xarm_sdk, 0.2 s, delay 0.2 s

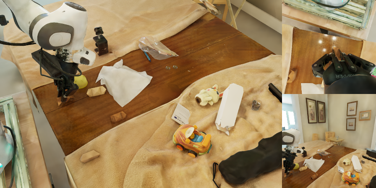R 258 113 38, -34 -8 -94, -30 95 3, 21. Camera 223 -638 777, 30 63 -72, 90 -43 0
arm.set_servo_cartesian([257.8, 113.3, 38.2, 178.4, -20.2, -162.0])
arm.set_gripper_position(204)

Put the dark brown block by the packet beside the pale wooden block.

arm.set_servo_cartesian([248.6, 105.8, 24.7, 180.0, -20.1, -161.0])
arm.set_gripper_position(0)
